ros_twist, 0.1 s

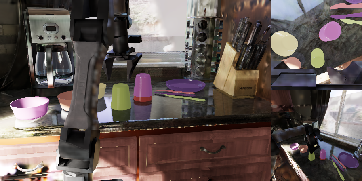R 362 -108 111, 16 -8 -98, -46 -89 0, 74. Camera -456 -73 298, 96 -11 -27, -12 -99 0

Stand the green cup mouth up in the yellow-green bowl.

twist: {linear: {x: 0.020, y: -0.013, z: -0.118}, angular: {x: 0.00, y: 0.02, z: 0.00}}
gripper: {position: 0.074}
